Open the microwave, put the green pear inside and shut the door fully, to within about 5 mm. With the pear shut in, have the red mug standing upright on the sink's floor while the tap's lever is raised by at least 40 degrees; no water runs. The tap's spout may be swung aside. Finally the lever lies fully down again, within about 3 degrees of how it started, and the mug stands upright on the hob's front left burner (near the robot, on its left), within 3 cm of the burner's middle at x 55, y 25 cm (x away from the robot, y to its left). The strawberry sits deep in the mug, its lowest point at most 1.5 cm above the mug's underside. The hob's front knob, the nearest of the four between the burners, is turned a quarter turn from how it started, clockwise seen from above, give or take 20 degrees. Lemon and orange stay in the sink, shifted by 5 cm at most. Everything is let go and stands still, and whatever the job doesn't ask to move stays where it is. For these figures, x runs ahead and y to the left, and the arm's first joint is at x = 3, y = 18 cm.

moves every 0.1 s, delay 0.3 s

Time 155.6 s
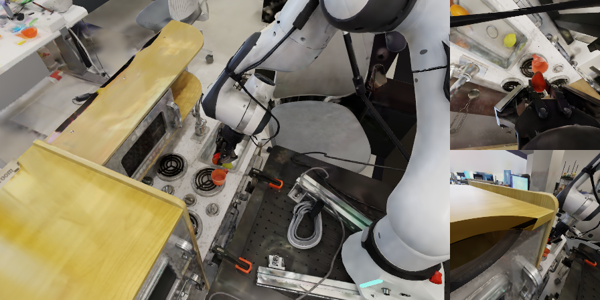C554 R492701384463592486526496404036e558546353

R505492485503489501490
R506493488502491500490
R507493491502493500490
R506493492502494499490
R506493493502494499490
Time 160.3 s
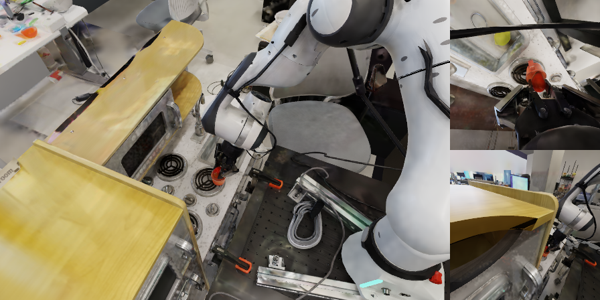C554 R492714377464591482540497408036e557557359

R500500503502499501524
R500500501502499501524
R500499501501499501518
R500499500500500501508
hold
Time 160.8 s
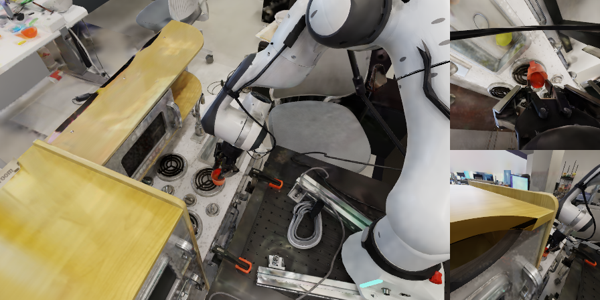C554 R492715378464592483540499409047e557558359

hold
hold
hold
hold
hold
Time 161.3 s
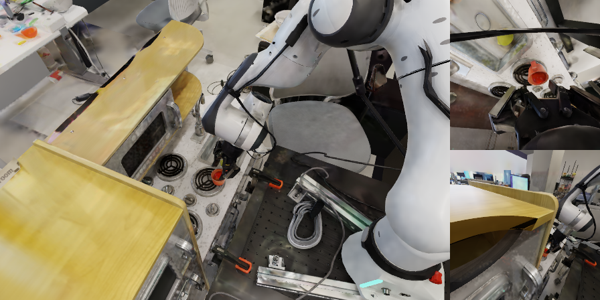C554 R492715379463591483541500409060e558558359

hold
R501488499501500498500
R501476499502500497500
R501470499505500489505
R502467499508501482505e445454439
R502467497510500476508
R498466495512500473500
R498468495511500475507
R501472496510501478500
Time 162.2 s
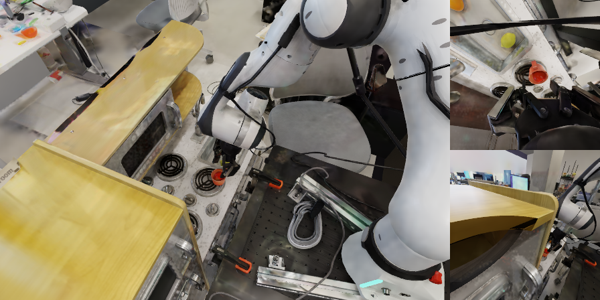C554 R493711380471595487541500409065e551553352

R506480499506502485500
R511487502503503490500
R513491504501503495500
R512492504500503496500
R510493502499502497500
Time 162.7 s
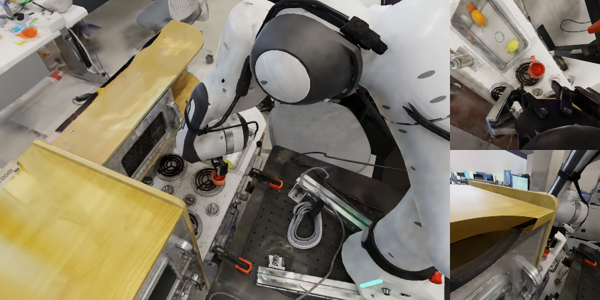C554 R489704378496600500543501410072e529546327

R506493500499502498500
R503492498
R501493497
R501494497
R500496498
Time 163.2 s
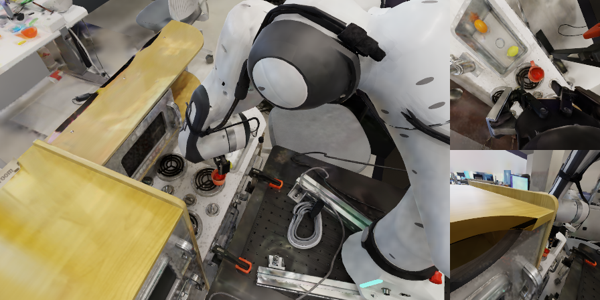C554 R492703379500600500541500409072e528546325

hold
hold
hold
R500502501
R500502501
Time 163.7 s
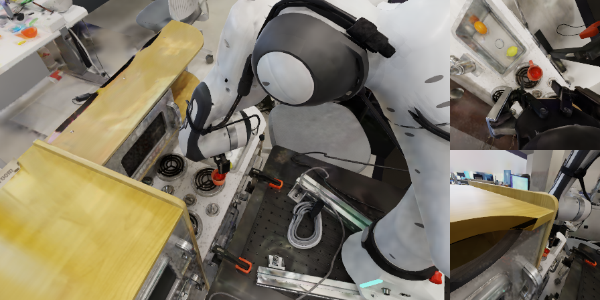C554 R492701379500600500540500408072e529544325

R500502501
R500502501
R500502501
R500502501
R500502501
R500502501
R500502501
R500502501
R500502501
R500502501
R499515501500500500513
R499527501500500500513
R498535502500500500511
R495539504
R493535505
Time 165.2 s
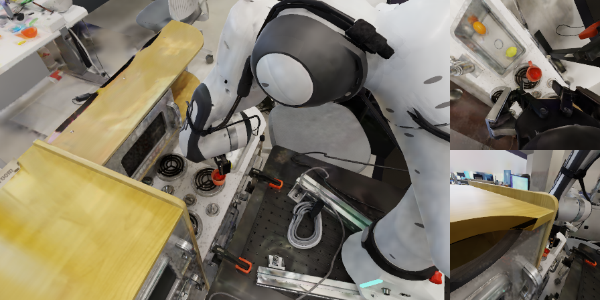C554 R493703378501600499540499409080e529545325

R492530506
R491524506501500503500
R490520506501500503500
R491518505500500503500
R491517504500500503500
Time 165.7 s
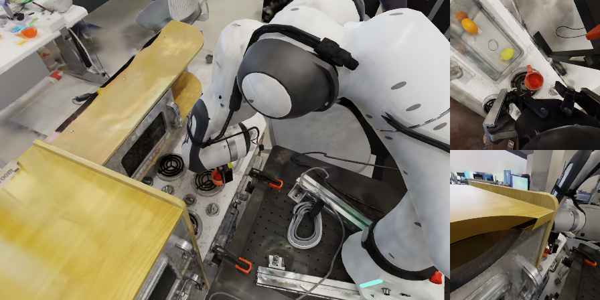C554 R495714377503600500541498409085e525553328

R491516504500500503500
R492515504500500503500
R492512504500500503500
R492508504500500504500
R492505504500500504500
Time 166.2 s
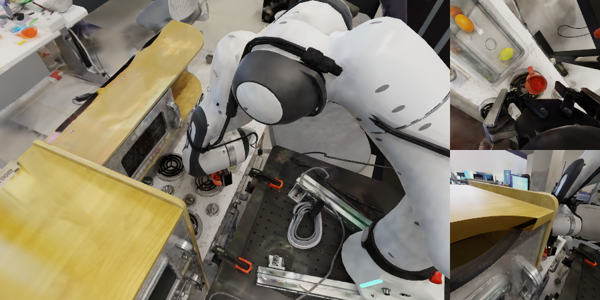C554 R494719378503600500541498409085e524558330

R492503504500500503500
R493502504500500503460
R493502503500500503460
R494502502500500503460
R497502502500500502460
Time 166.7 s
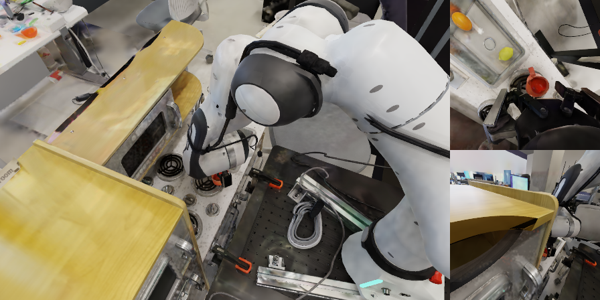C554 R494721378503600500541499409084e524560331

R498501501500500501460
R500501501500500500460
R500501500500500500460
R500501500500500500460
hold
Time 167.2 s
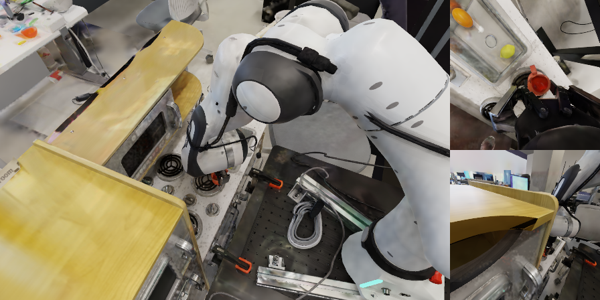C554 R492722379500600500541500409057e524560332

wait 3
R500489500
R500477500
R500464500
R501451499
R504455496e507462478
R507464491e505468480
R508475488498500498490
R509483487498500497490
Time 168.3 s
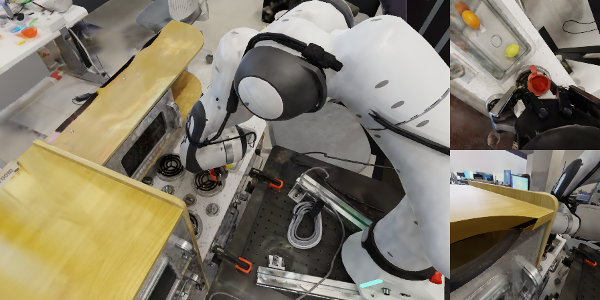C554 R491717381498600501540502409057e525558332

R509487489498500497490
R509487490
R506487492
R503489494
R502493496
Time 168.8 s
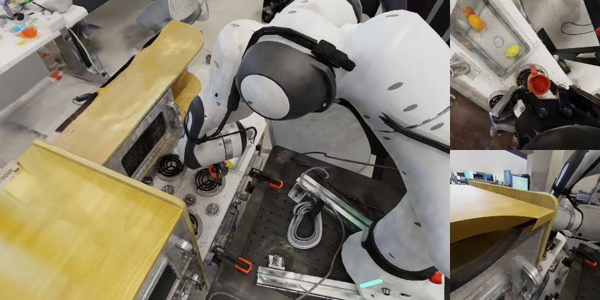C554 R491712380500600501541501409057e525553328

R501497498
hold
R500503501
R499503502
R498503502
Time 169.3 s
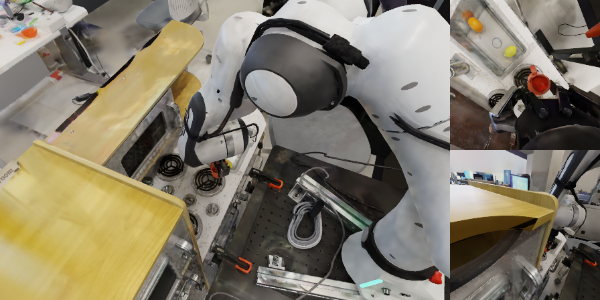C554 R493708378500600500541499409057e526550326

R498503502
R498503502
R498503502
R498503502
R498503502
R498503502
R499503502
R499503502
R499502502
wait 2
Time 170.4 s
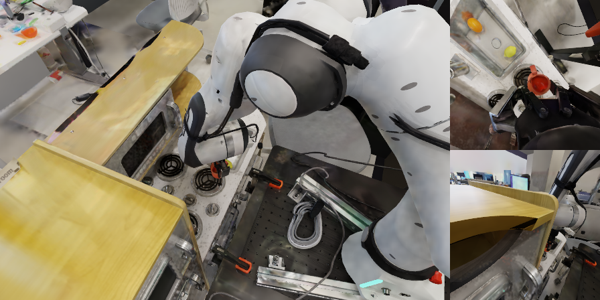C554 R493709378501600500540499408057e526550326

hold
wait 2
R506500515500502500490
R510501529500505500490
R509502526500505500490
R511503532499506501490
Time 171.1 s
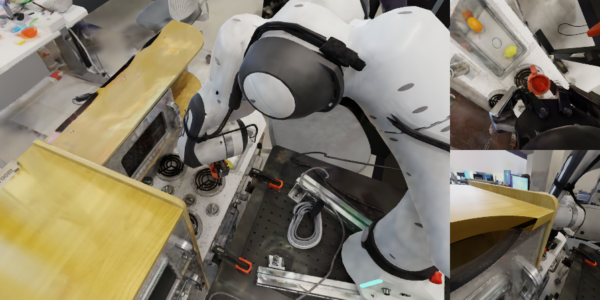C554 R492709379501600500540500408057e526550326

R512505535498507501490
R513505540498508501490
R514505544498509501490
R513506546498510501490
R512506546498510501490
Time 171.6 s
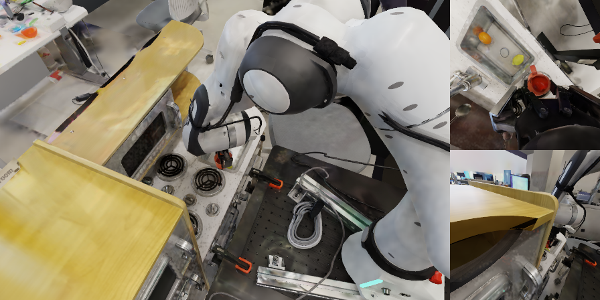C554 R497709390501600501534501406057e527553330

R511508546499510500490
R511510546499509500490e503524519
R511511545499509500490
R507521541498509501490
R504530539498509501490
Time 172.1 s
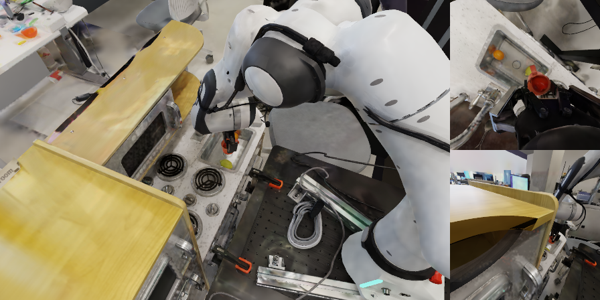C554 R503710407501600501521501402057e530558338

R502535535498508502490
R498544527499506501490
R494549519499505502490
R490549512499504502490
R488548508499503502490
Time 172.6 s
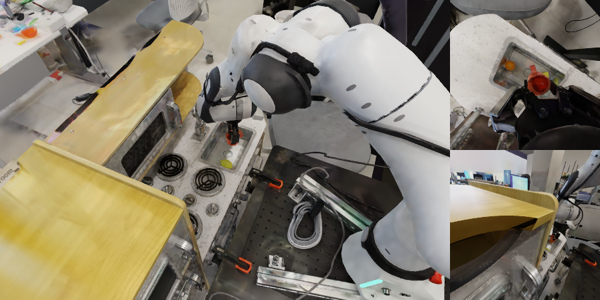C554 R507716421502600501511500401057e530568344

R488547507499502503490
R490541506499502503490
R492535506499502504490
R493527506499502504490
R493521506499502504490
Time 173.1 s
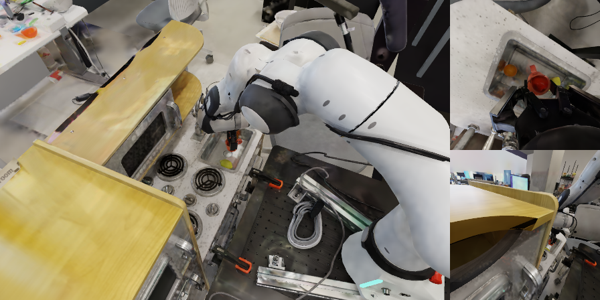C554 R507731424503600501509500400057e530583347

R493516505499502504490
R494513504499502503490
R495509503499502503490
R495506502498502503490
R496504502498501503490
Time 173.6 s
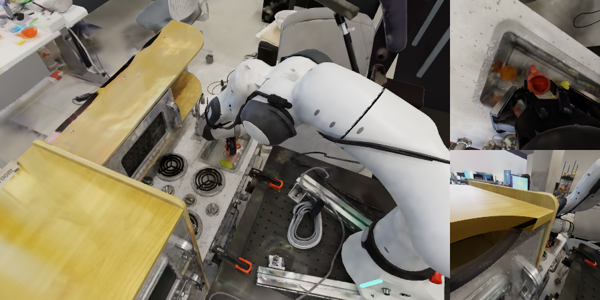C554 R506741425503600501508501400057e531593348

R497502502498501503490
R498502501498501503517
R498502500498501503517
R498502500499501503517
R498502500499501502511
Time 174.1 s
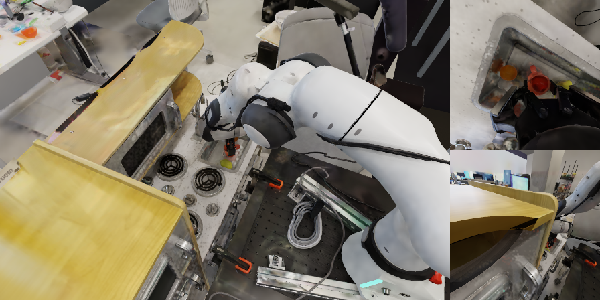C554 R505743426503600501508501400057e531595348

hold
hold
hold
hold
hold
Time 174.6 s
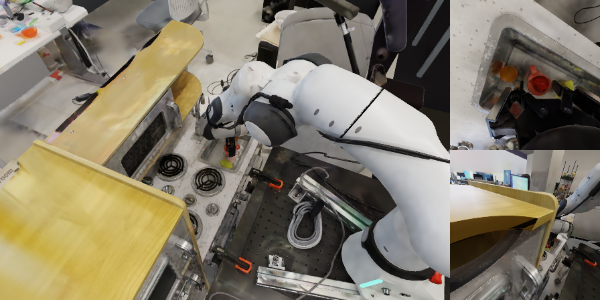C554 R505743426501600500506500400074e533596350

hold
hold
hold
R501490500
R501482500
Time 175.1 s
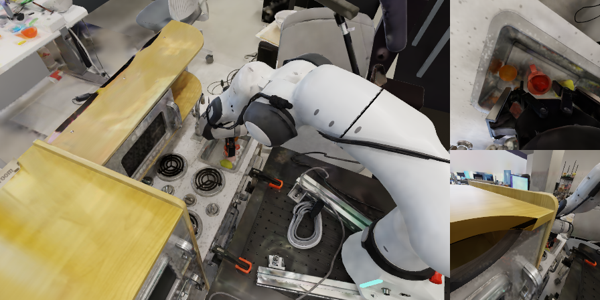C554 R505743426500600500507500400074e533596350

R502471499
R503461498
R510444493500500499485
R516431488499500499485
R521422483499500498460
R524419479498500498469e496415477
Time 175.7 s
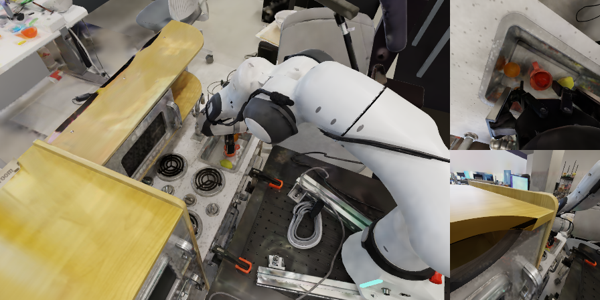C554 R503740428499600501507501400074e532594350

R521438477498501498471e496434479
R516459476498501498480
R513479478498501498489
R512490482
R511494487
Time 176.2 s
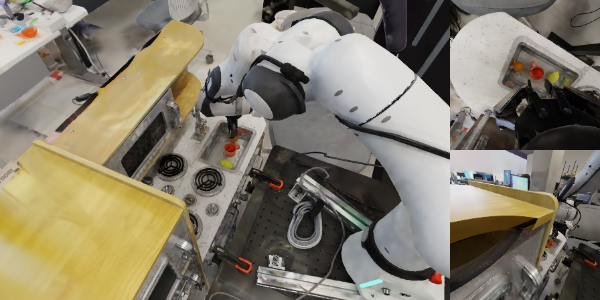C554 R507718429499600502507502400040e531574347

R509493490
R506492493
R503493495
R502495497
R501498499
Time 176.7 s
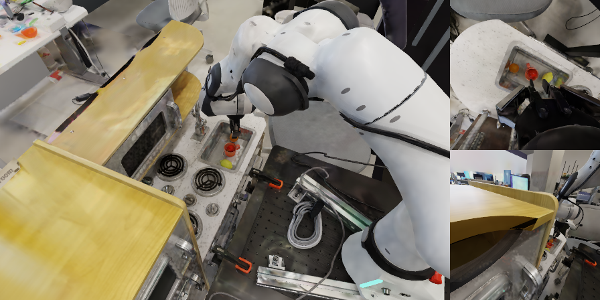C554 R509715425500600500507500400030e531569345

hold
R500502502
R499502502
R499502502
R499502502
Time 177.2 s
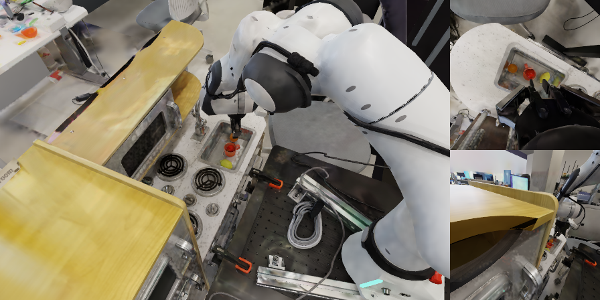C554 R510712423500600499507499400030e531566344

R499502502
R499502502
R499502502
R499502502
R499502502
R499502501
R499502501
R499502501
R499502501
R499502501
R499502501
R499501501
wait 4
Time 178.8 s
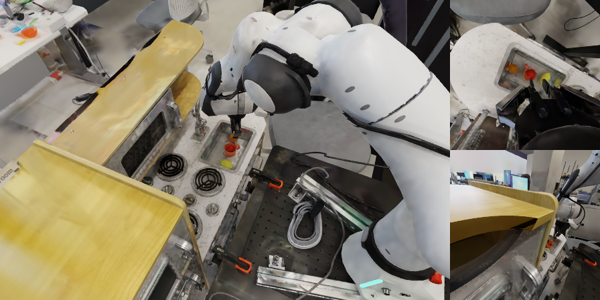C554 R510713423501600500507500400030e531566344

hold
R497499504499502505500
R495498508498504510500
R492496514497506518500
R491493519496508523500
R490489522496509526500
R487484524496510528500
R482481524496510528500
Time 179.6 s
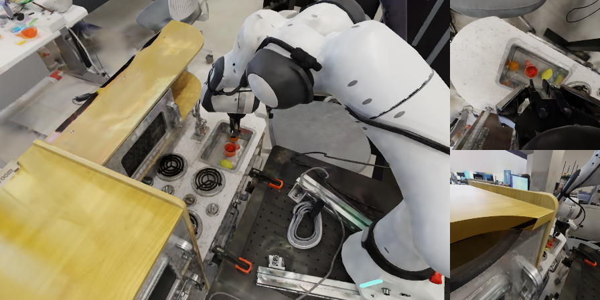C554 R508714424494600499504500400030e533567346

R477480524496509528500
R471481525496508528500
R467483527496508528500
R463487530496508527500
R460491532496508526500
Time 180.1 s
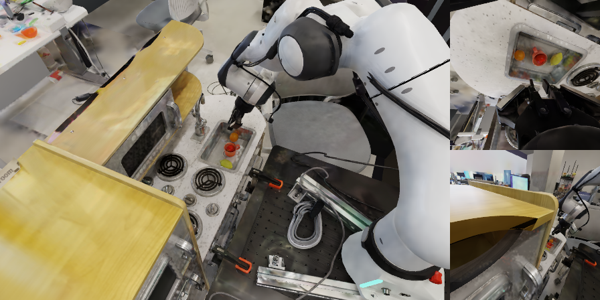C554 R504711434459591499490494401030e550568359

R467495527497505521500
R467497525498504519500
R468499523498504517500
R468498521499504516500
R472498519499503514500
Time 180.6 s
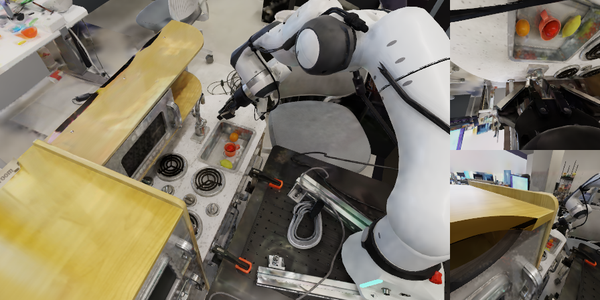C554 R493707444434575502481486403030e560575365

R476500514499502511500
R480502511500501509500
R483502507500501508500
R484502505500500507500
R486501504500500506500
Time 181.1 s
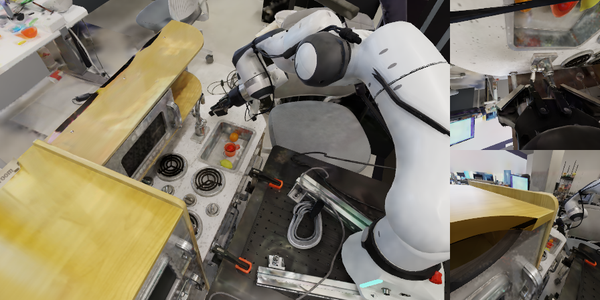C554 R484707450424565505478481404030e562585367

R487501504500499506500
R487500504500499506500
R489499503500499505500
R491498502500499504500
R493497501500499504500
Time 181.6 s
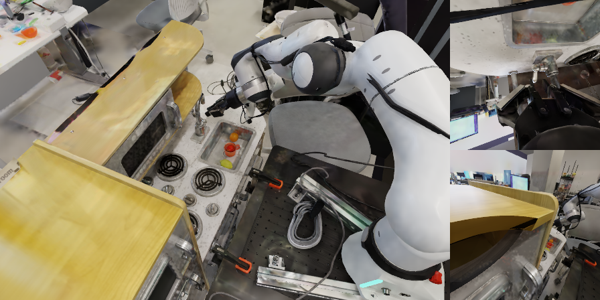C554 R480709451421561506477480405030e561590367

R494495501500499503500
R495495500500499503500
R496495500
R498497500
hold
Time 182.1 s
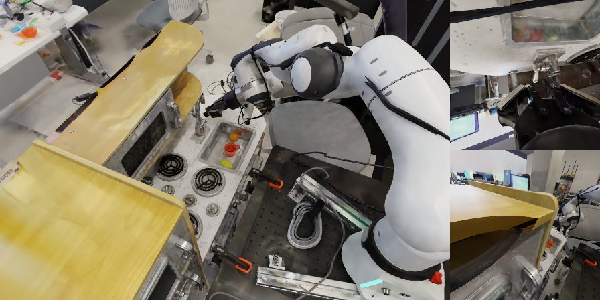C554 R478710452419559506477479405030e561593367

hold
hold
hold
hold
hold
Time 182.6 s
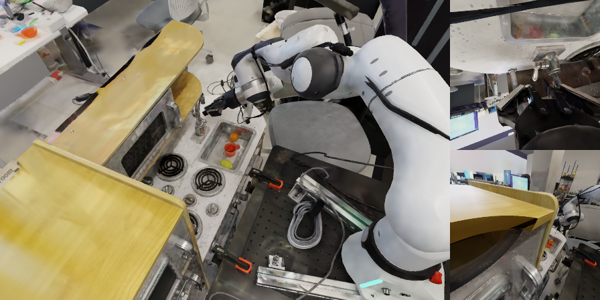C554 R478709452418557506478479405030e561594367

R494504500
R489508501
R484512501
R481515501
R484513500
R484512501
R486511502
R488510503
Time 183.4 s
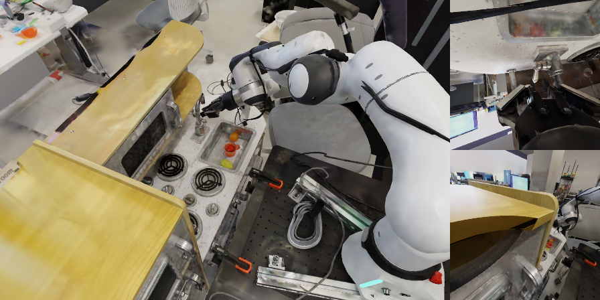C554 R474711452418556506479480404030e560598366

R490509503
R490510502498500497500
R491510502498500497500
R491510501498499497500
R493509500499499496500
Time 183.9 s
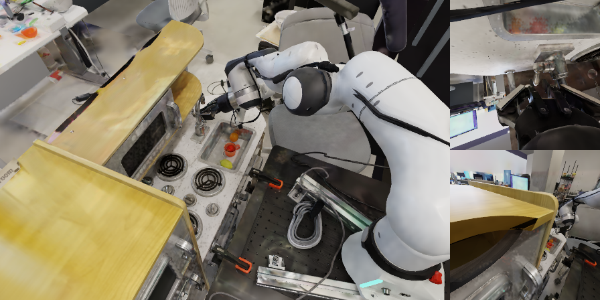C554 R470714452417555507479480404030e558604364

R495508499499499496500
R497506499498499496500
R499505499498499496470
R499504499498499496470
R499504498498498496474
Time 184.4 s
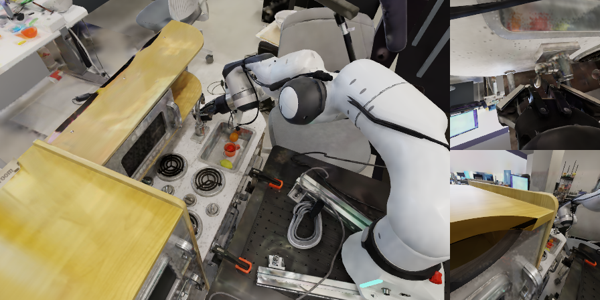C554 R467716453416554507478479405030e557608363

R500504500499499496480
R500504500499500496480
R500504500499500496480
R500504500499500496490
R500504500499500497490
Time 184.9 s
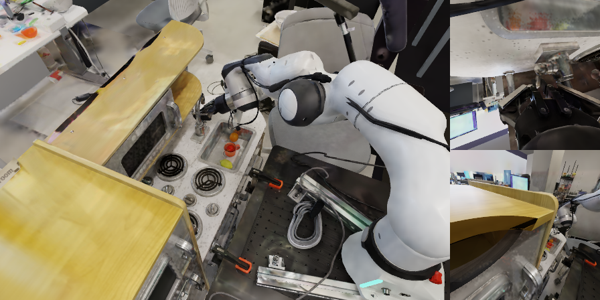C554 R467716453417555506479479405021e556609363

R500504500499500497490
R500504500499500497490
R500504500499500497490
R500504500499500497490
R500504500499500497490
R500504500499500497490
R500504500499500497490
R500504500499500497490
R500504500499500497490
R500504500499500497490
R506498498499500497490
R512492496499500497490
R519489493499500497490
R526486490499500497490
R525487490499500497490
R529489489499501497490
R531492488498501497490
R531494488498502497490
R529496489498502496490
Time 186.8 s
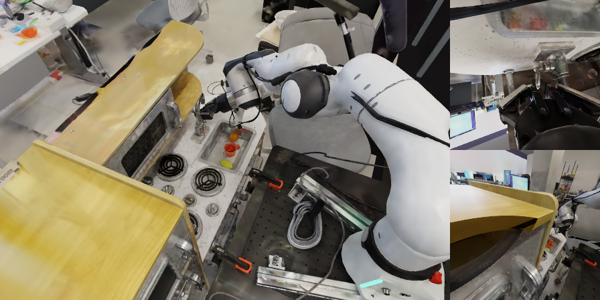C554 R469713452417555505480480404021e558604364

R529498489498502496490
R528499489498502496490
R528499489498502496490
R529499489498502496490
R530500488497502496490
